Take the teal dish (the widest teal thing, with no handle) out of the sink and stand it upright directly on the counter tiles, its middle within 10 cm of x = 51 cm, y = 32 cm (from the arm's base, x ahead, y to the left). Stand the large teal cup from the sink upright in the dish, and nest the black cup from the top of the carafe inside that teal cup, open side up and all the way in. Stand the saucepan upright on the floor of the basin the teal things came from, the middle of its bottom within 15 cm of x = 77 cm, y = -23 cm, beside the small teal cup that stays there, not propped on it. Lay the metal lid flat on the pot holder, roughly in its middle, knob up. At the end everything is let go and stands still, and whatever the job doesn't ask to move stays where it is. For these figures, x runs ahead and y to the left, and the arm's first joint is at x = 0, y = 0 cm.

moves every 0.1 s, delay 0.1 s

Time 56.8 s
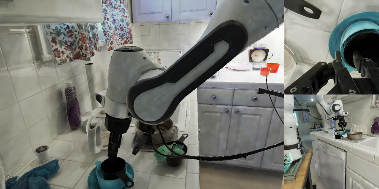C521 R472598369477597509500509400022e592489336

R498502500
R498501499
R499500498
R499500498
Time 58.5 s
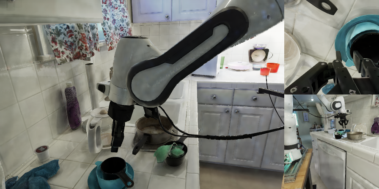C521 R474591373475597502519507402024e596488337

R537480530497465498507
R538485532497463497511
R537487534497462498506
R536489533497461498505
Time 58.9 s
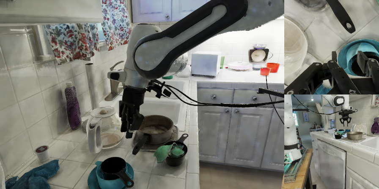C521 R483586384477597492552505415037e601486339

R535491532497461498500
R530494528497465498500
R525498525497468498500
R517504518497476498500
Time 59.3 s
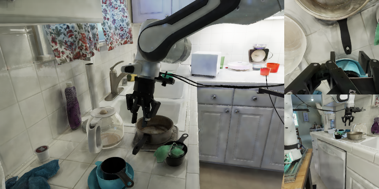C521 R494583394483597483580504440040e601486342

R511508513497482498500
R506507507498489498500
R503504502498494498500
R502500500498497498500
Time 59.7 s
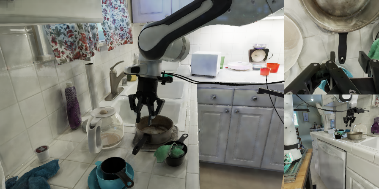C521 R497586399486597479589503455040e599487344

R502497499498498498500
R502496499
R502497499
R502498500
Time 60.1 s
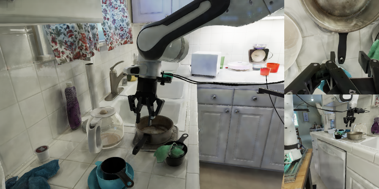C521 R497586399487597478590502457040e598488345

hold
hold
hold
hold
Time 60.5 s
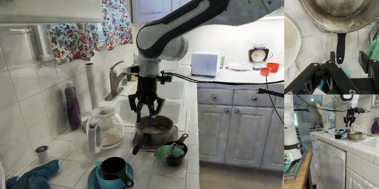C521 R498585399488597477590500457040e598488345

hold
hold
hold
hold
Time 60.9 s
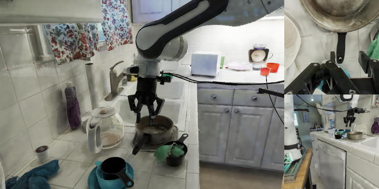C521 R497586399489597477590500457040e598488345

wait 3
R501511499504501501500
R501522498507501502500
R500537498509501502500
R502548497509501502500
R503545498507500501500
R503539499506500500500
